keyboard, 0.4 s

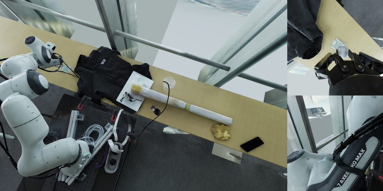R -694 1163 581, -1 100 1, -95 -1 -32, 43. Camera 1270, 0 96 26, 100 0 0

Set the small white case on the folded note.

> d2 w1 x40
